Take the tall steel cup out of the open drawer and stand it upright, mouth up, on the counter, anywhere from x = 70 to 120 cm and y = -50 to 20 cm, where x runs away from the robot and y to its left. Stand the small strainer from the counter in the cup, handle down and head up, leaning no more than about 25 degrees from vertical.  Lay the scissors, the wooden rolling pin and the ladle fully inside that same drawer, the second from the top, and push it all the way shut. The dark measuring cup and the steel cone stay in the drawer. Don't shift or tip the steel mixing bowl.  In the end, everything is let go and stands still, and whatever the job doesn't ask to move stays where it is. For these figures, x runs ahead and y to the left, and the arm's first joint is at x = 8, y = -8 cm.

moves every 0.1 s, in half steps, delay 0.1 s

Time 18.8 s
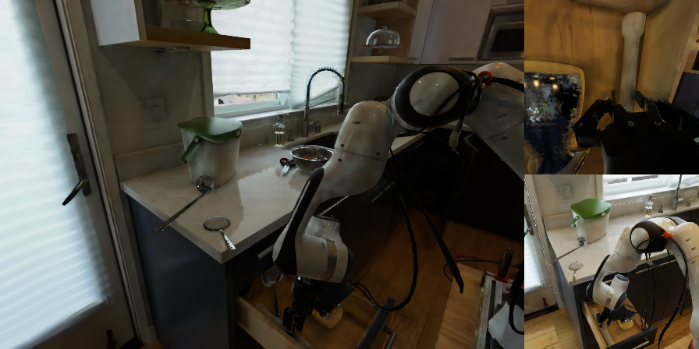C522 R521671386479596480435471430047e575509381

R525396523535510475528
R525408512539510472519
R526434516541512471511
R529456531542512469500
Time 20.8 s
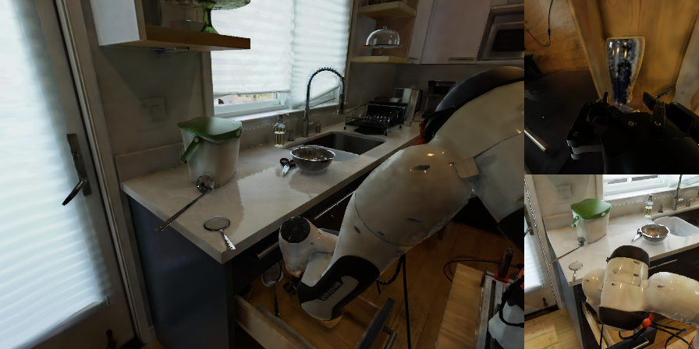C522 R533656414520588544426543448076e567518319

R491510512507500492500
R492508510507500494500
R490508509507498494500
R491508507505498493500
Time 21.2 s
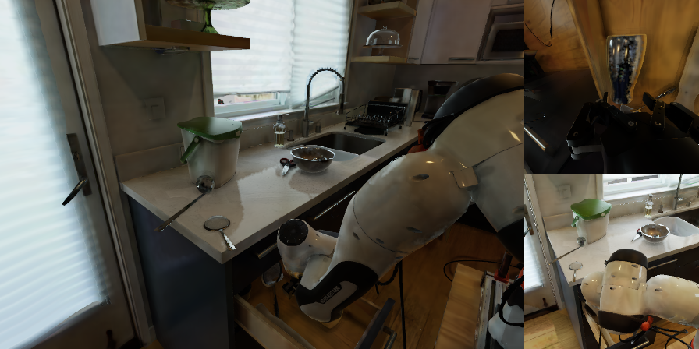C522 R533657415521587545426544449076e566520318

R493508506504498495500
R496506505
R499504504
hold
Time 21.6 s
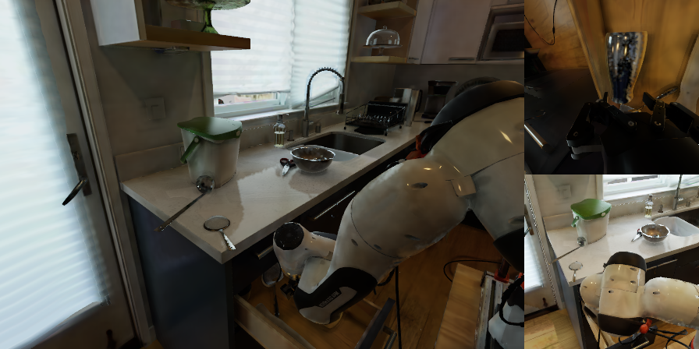C522 R532658415522586547427546450076e566522318

hold
hold
hold
hold
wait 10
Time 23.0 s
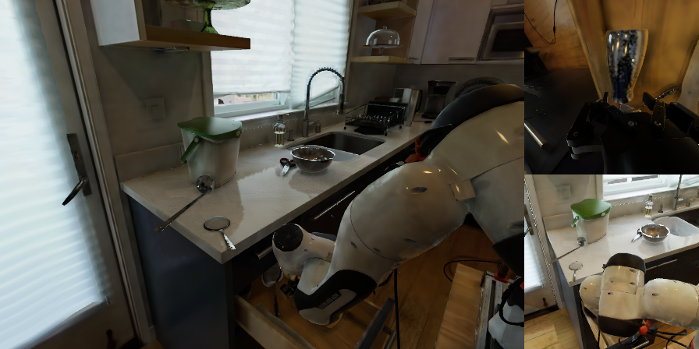C522 R531658416522585547427547450076e566523318

hold
hold
hold
hold
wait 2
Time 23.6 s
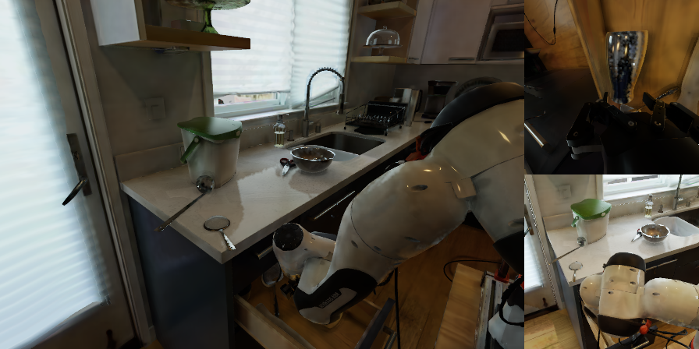C522 R532658416523585547427547450076e566523318

hold
R504528512
R510554525
R510554525
R504560538
R498562544506496502500
R494560543506496502500
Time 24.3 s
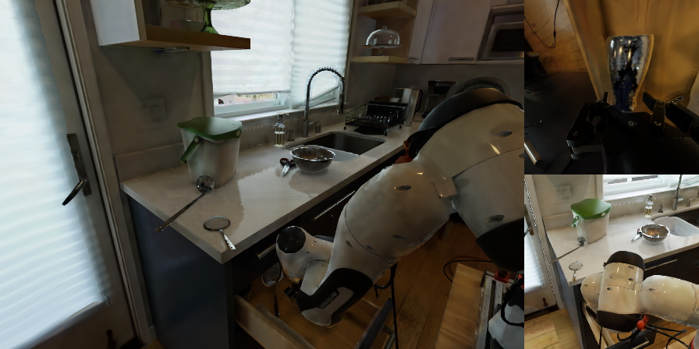C522 R536663417524586544427546450076e564525322

R493558540506496502500
R491550533506496502500
R490544531506496502500
R489534524506496502500
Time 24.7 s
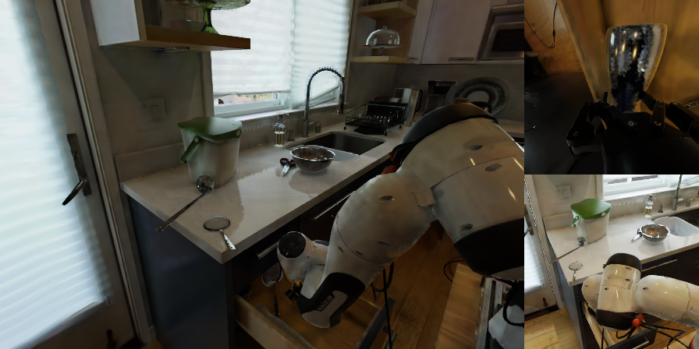C522 R537669420525586545427547450076e562529325

R486526520505496504500
R485522518505496504460
R487520516503496503460
R488520515503496503460
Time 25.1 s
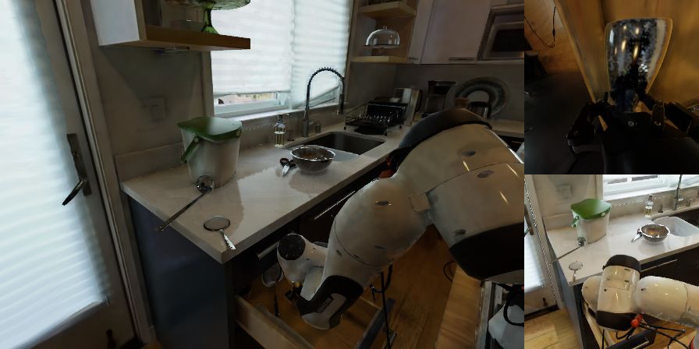C522 R537670421525586545427547450072e561531325

R490520515503496503460
R490520515503498503460
R493518512503498503460
R495518509
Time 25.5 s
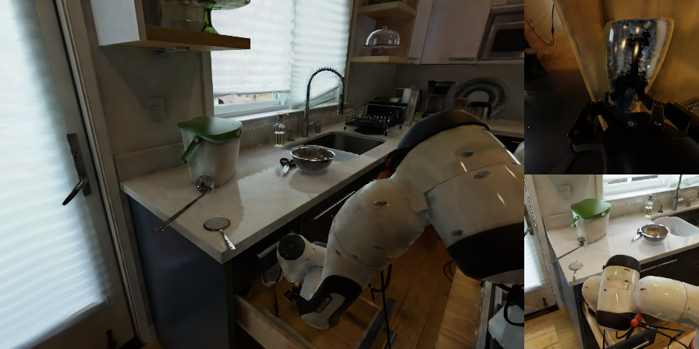C522 R536670422524586546428547449071e561531326

R497516507
R500516506
R500516504
R503512493
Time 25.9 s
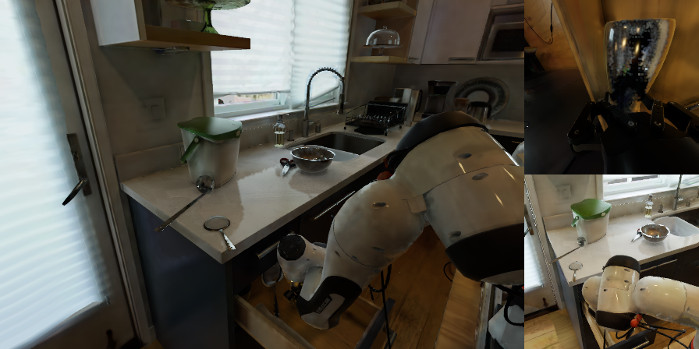C522 R535670422523586546428547449071e561531326

R503510480
R509510465
R515510455
R521510446
R521510452
R524510454
R526510456
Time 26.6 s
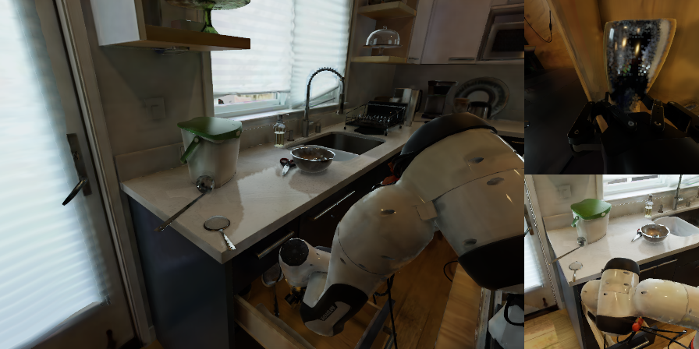C522 R535670419521585548428547448071e562531323

R527510457498506499490
R528510455498506499490
R529510453498506499490
R530510451498506499490
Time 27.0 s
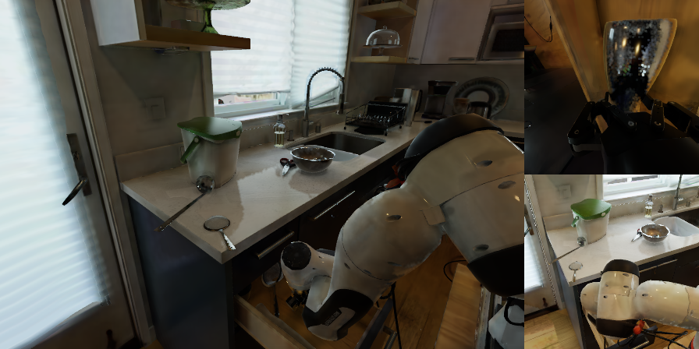C522 R536670417521585548429547448071e562531321

R527510453498506499490
R525510458498506499490
R523510462496506499490
R522510466496508500514
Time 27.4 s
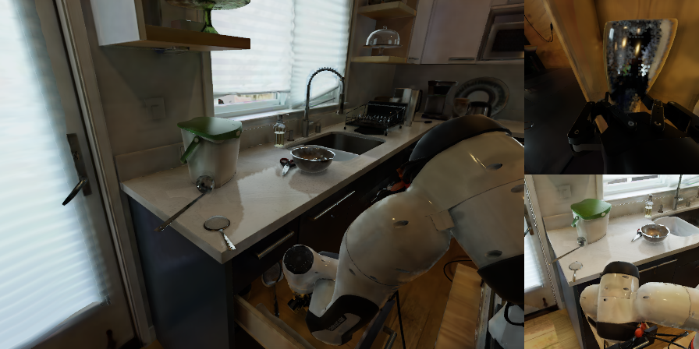C522 R537670415521585549429548448071e563531319

R521510467496508500510
R520510469496508500510
R519506473498506499500
R513494488
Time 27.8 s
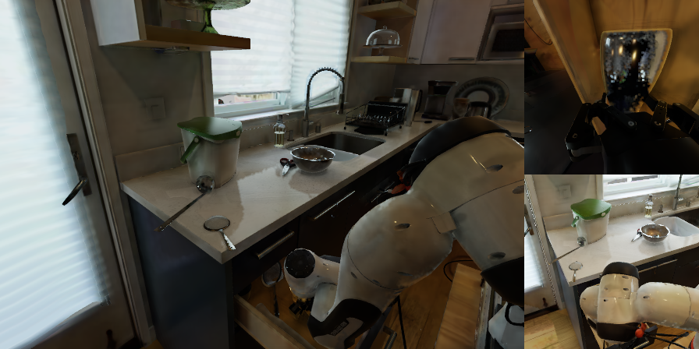C522 R539673412522585547428547449081e563532318

R505486498
R502486501
R499486504
R499488504
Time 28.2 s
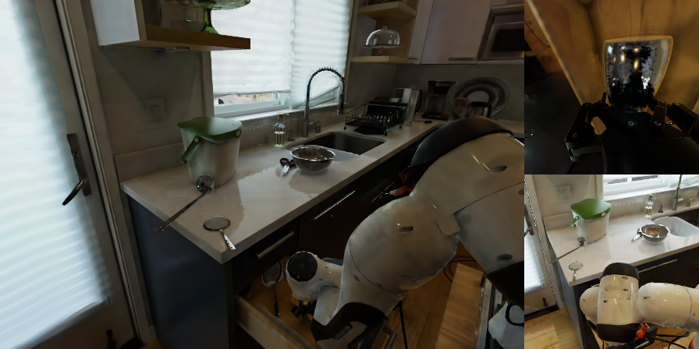C522 R540673410523585547427547450081e564531317

R500490504
R502494501
hold
hold
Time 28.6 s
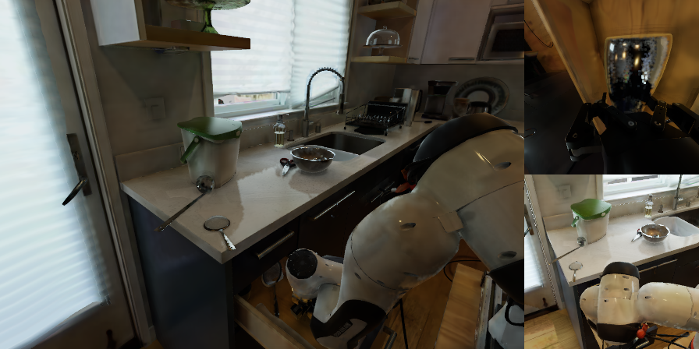C522 R539672411522585547427547450081e564530317

hold
hold
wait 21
R495504502493502502500
R490506505486504503500
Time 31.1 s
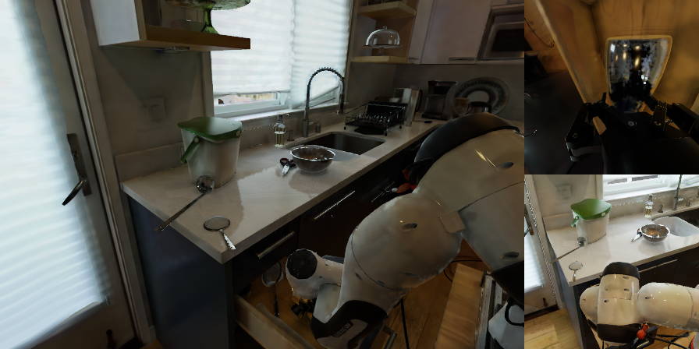C522 R540671411523585547428547450081e564530318

R486510509473508504500
R479514509461512506500
R474514507453514510500
R467512507451516511500
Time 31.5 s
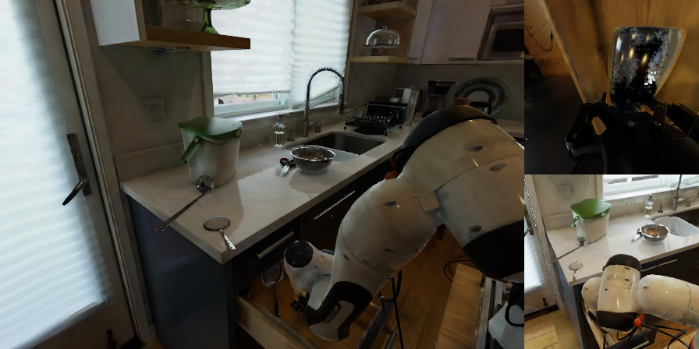C522 R540673414525589539427544448081e562528326

R470508501461512511500
R471508493475508510500
R477508482486504508500
R480510473492500505500
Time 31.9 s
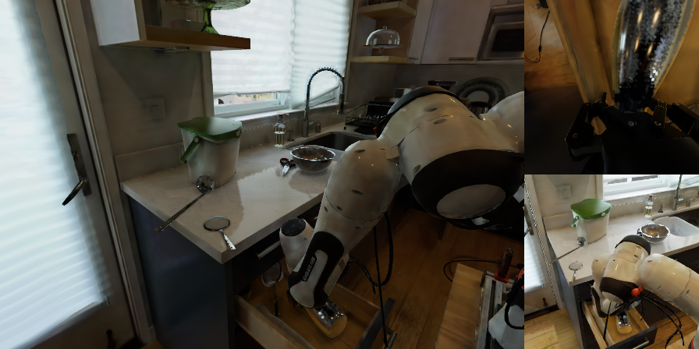C522 R539674418524594523422532446080e560522343

R485510473494500504460
R487508478496500505460
R487504484497502503460
R487502489497502503460
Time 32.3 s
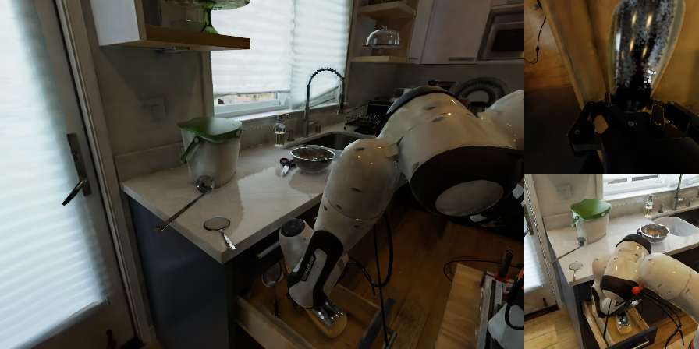C522 R538675416523595521423531445071e560522344

R487502489499502504460
R491502490499502504460
R494502493
R497500497
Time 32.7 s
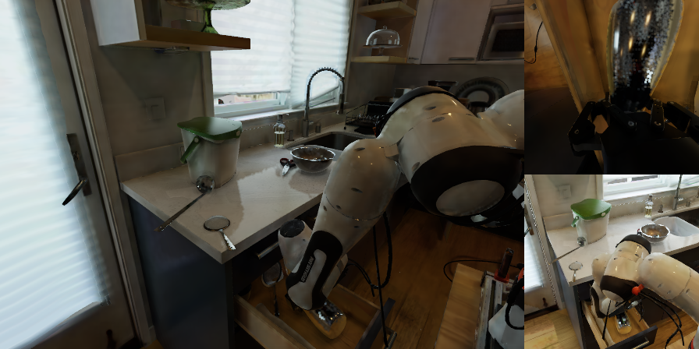C522 R537675415523595520422530445070e560522344

hold
hold
R503482499
R505464493
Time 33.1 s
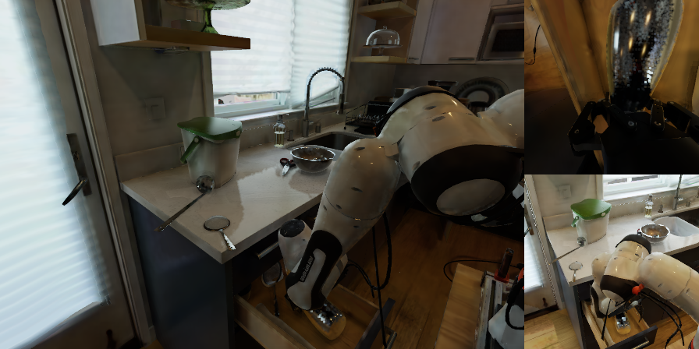C522 R537676414522595520422530445070e561521344

R508434486
R514408480
R523378475
R532356467
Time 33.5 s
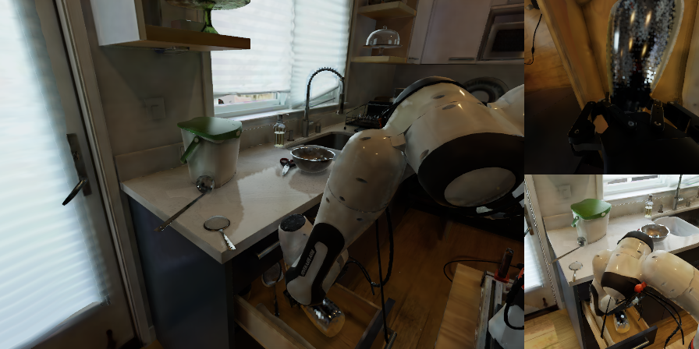C522 R535670413520596520421528446070e563517343

R539348461
R542348458
R539388466
R535430475
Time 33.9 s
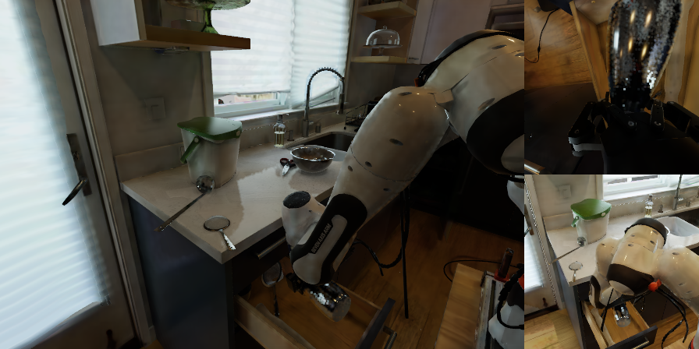C522 R536653410520596521422528445070e570504337

R531466486
R527482497502502494490
R522488504502502494490
R514488503
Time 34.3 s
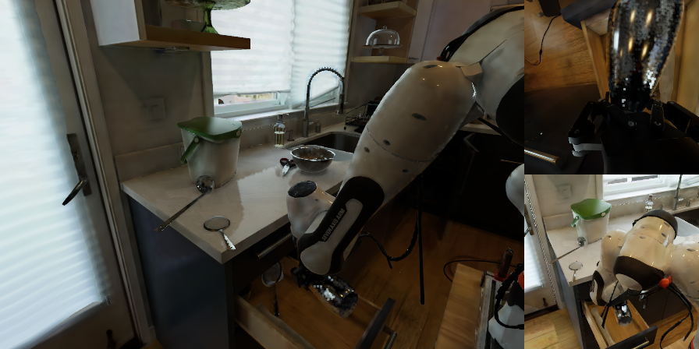C522 R539645407520596519421528445070e575497335

R504490500
R499492497
R497494497
hold
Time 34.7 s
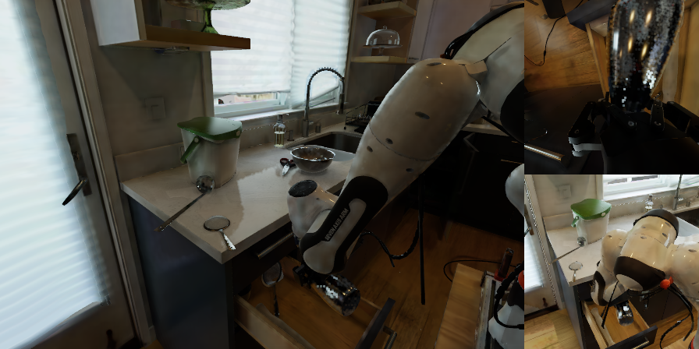C522 R540644407522596520422529445070e576496334

hold
hold
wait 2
R499454502495502509490
R497406503486506518490
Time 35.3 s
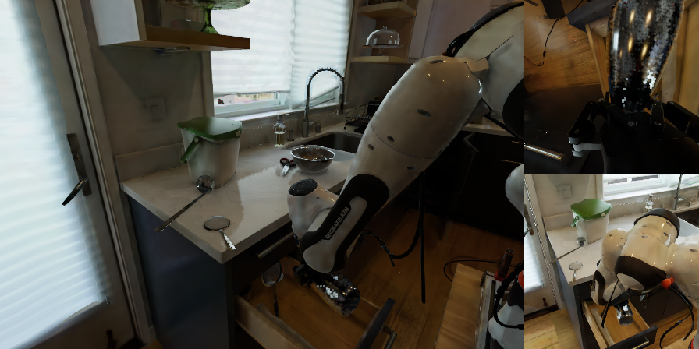C522 R540644407522596519421529445070e577494335

R496362500478508528490
R495336490472510534490
R497326480468508539490
R498328471465508540490
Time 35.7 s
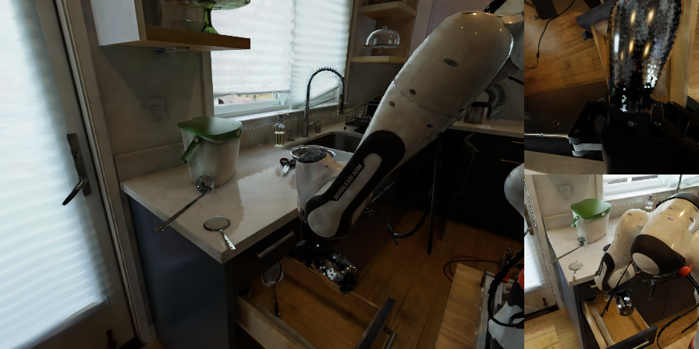C522 R539626412513598515416519448070e590483340

R495340464465508540490
R490386460468506533490
R477382459467508536490
R465366474477510536490
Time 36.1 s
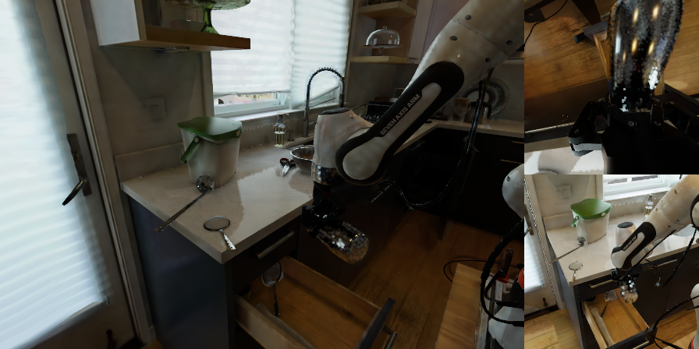C522 R541606411500600504413502450070e620469357

R458344497493512534490
R454336512516514530490
R453338522534516522490
R452350531547516516490
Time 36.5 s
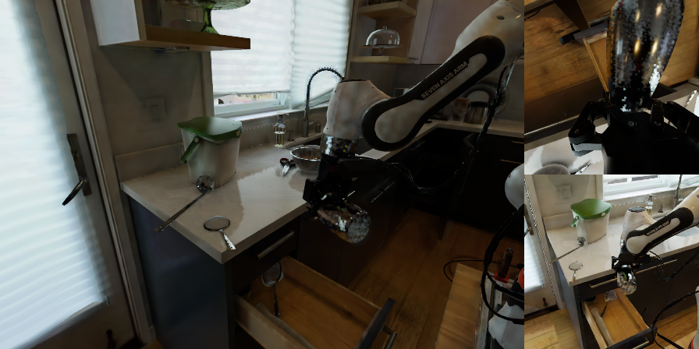C522 R538587411487599502412489454070e645469369

R450362534552518509490
R445380543555518508490
R439392552555518506490
R436414555554520504490
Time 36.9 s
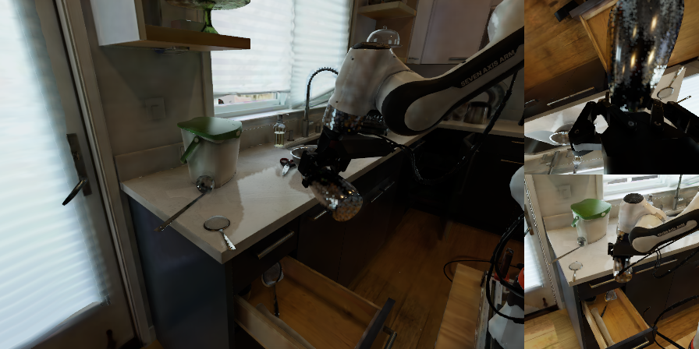C522 R533568415481594528409494459070e653469364

R435432556555522502490
R432454553553522501490
R432470549554524499490
R430482543552524499490
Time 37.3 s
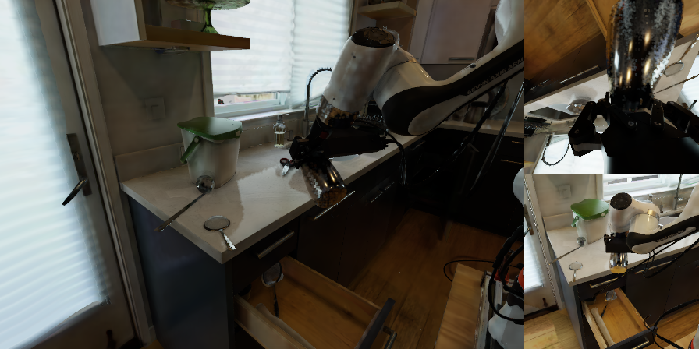C522 R529558422483583554405501469070e649467359

R428486543552524499490
R421492542552522499490
R419496542552522499490
R417502543552522499490
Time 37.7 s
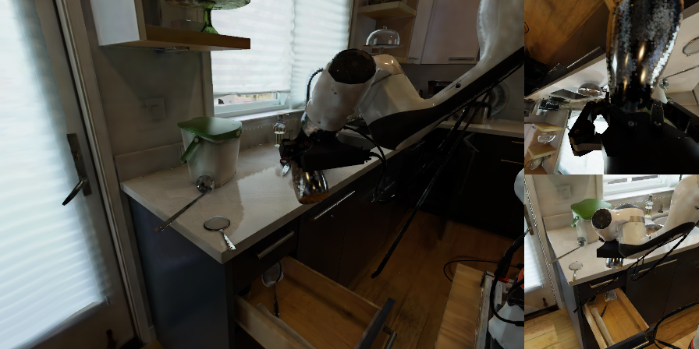C522 R524555429492565575402508483070e636466355

R415508542552522499490
R413514541553522497490
R411518541553522497490
R408522537551522496490
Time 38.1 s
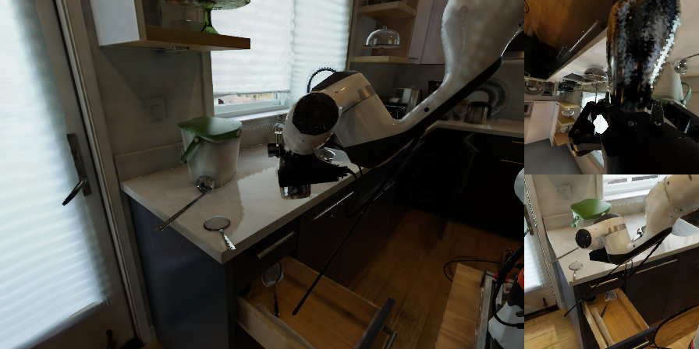C522 R518553436502543590400510498070e619468353

R407526535551522496490
R408528533551520496490
R408530533553520497490
R410538532553522497490
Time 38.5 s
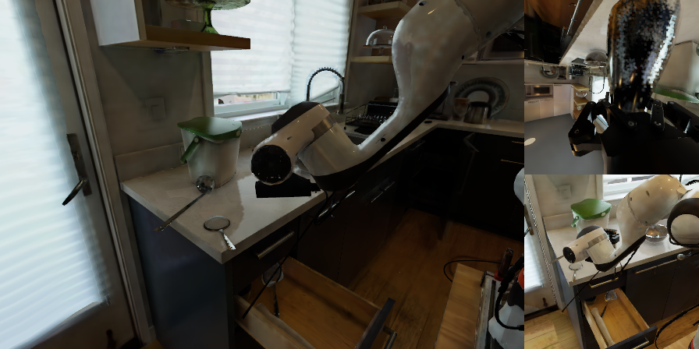C522 R511553443514518597401508513070e599476351

R416544529553522497490
R426560520538516496490
R437570512526510495490
R450572506515506495490
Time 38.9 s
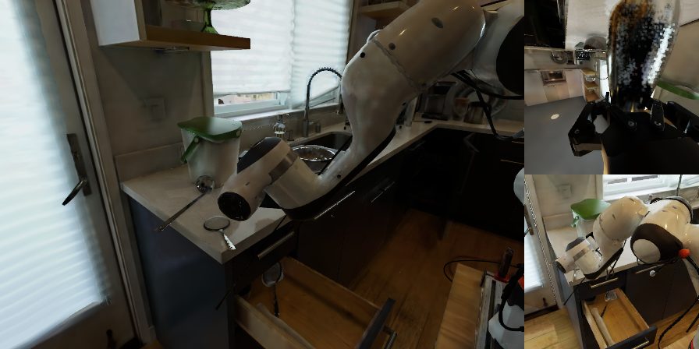C522 R504555448524495597403503524070e581489349

R463558503506504496490
R472554500
R479552498
R484554496
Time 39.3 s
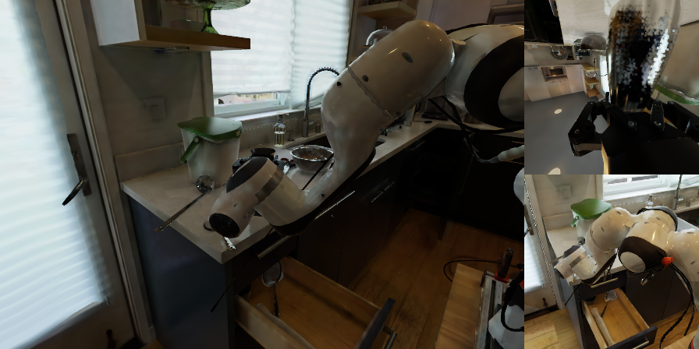C522 R500560449525489596403502525070e574497349

R487554495495502496490
R487558495495502496490
R488560493495502496490
R488560493495504496490
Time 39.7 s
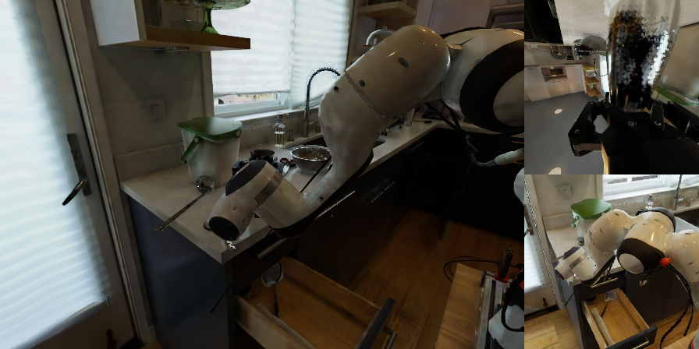C522 R500561449525489596403502525070e573498349

R488556493495504496490
R488552493495504496490
R490548494495504496515
R491546495493504495515
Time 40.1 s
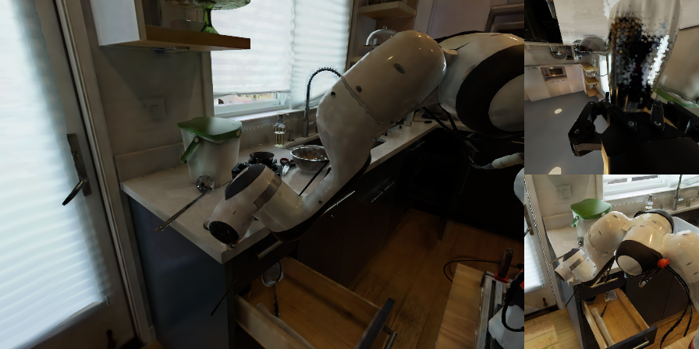C522 R500563449524488596403502525070e572499349

R491544495493504497515
R491546495493504497510
R491544495493502495500
R491538495495502496500
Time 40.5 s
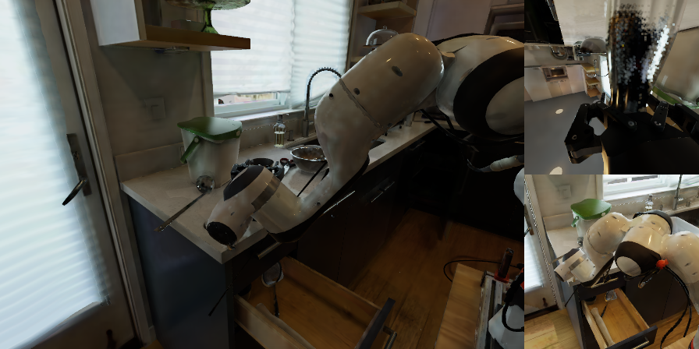C522 R499565449525489596403502526085e571500348

R493528497495500496500
R496512500
R497500501
R501494503
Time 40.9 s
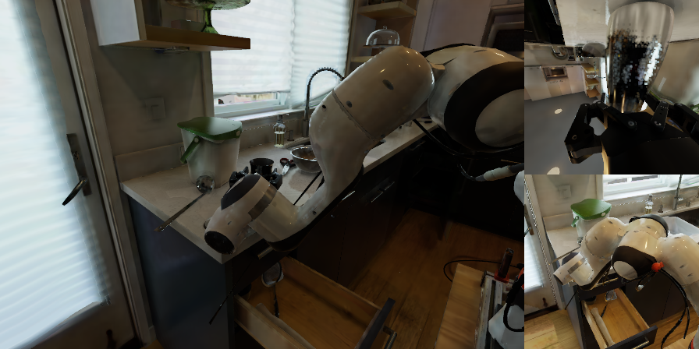C522 R498569448526489596404504526085e569503348

R502496501
R503498499
R503500497
R503498497
R503498497
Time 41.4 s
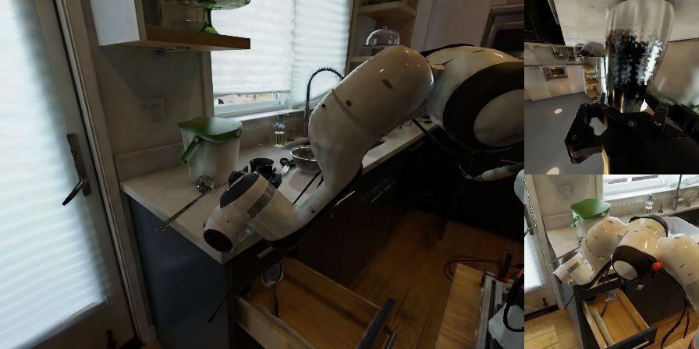C522 R498569449526490596404504526085e569503349

R504498500
R504500500
R506502500
R506504500
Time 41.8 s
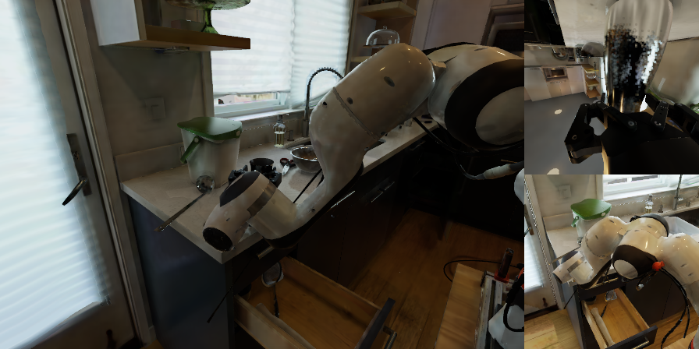C522 R498568449526490596404504526085e570503349

R504502500
hold
hold
hold
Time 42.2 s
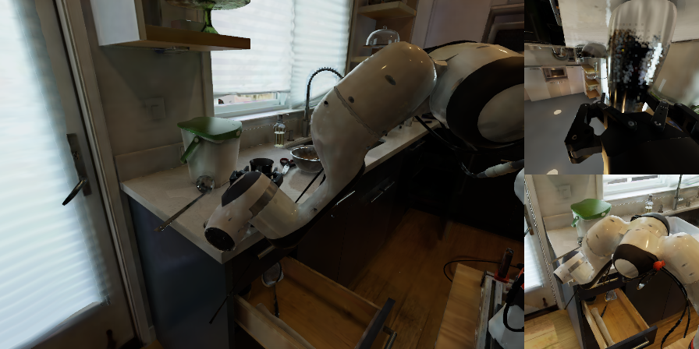C522 R499569449526491596404504526085e570502349

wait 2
R490498470
R482498442
R477496416
R484492425
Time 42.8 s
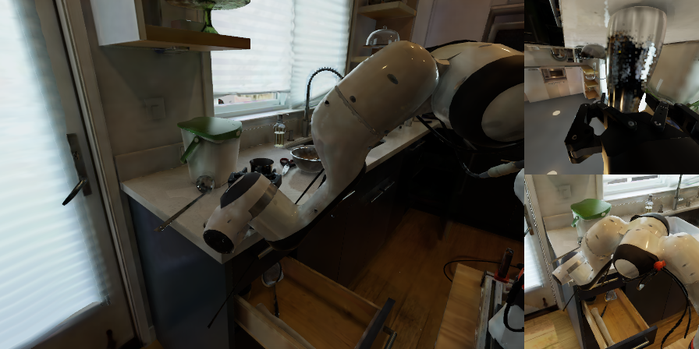C522 R497569445524492597403504525085e570502348

R487488424495504502500
R487486424486504503500
R488480431472502506500
R489476435461500506500
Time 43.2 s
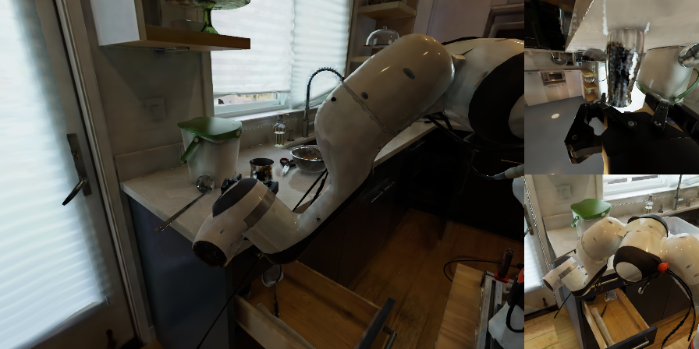C522 R494570433523497597403504523085e572500344

R490476443452496507500
R492482448447494509500
R497488452447492509500
R498492454447492509500
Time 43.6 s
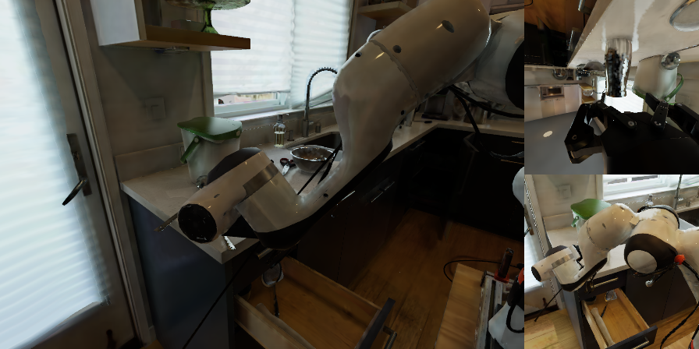C522 R490567423520521596402503520085e579492344

R500498457447492509500
R496504460446492507500
R494508466446492507500
R493512469448492508500
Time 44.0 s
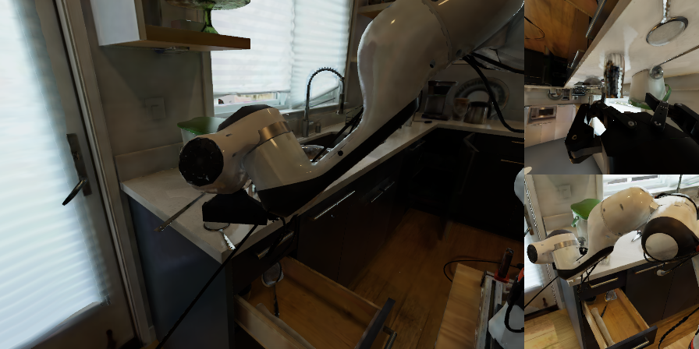C522 R488565416513547587401502514085e587483347

R489518474448492508500
R485524477448490506500
R478534485449486499500
R472542489450480496500
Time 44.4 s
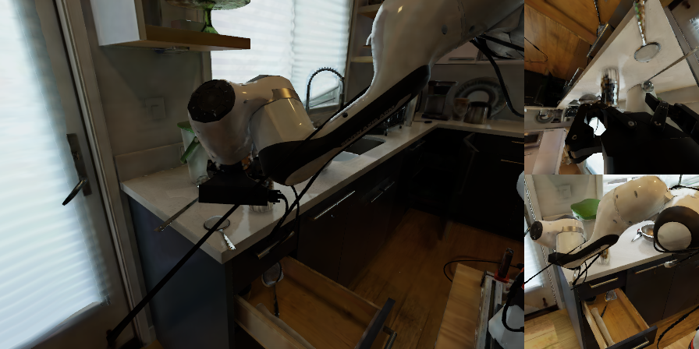C522 R485566411506569572400500509085e593479351

R463552501452478492500
R456560509453476493500
R447568520454476491500
R438576527454476491500
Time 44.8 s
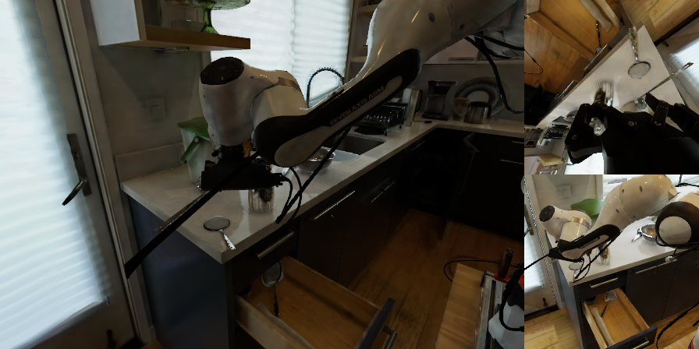C522 R482572410500585552400502497085e594479355

R431586533452476490500
R429590535452476492500
R440572528466484493500
R442568527470484495500
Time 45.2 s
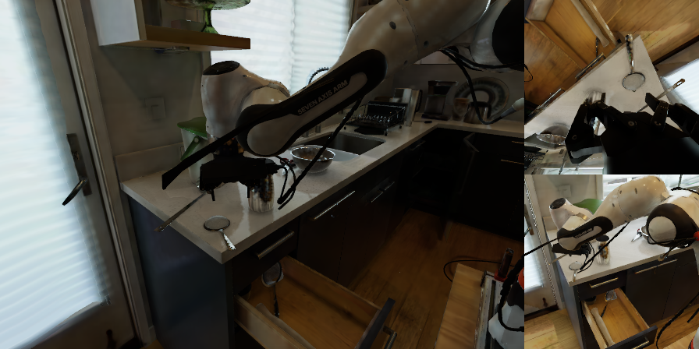C522 R476581413498595531401503484085e589484362

R446562518470484495500
R450560513470484495500
R464548514477490493500
R471546514479492492500
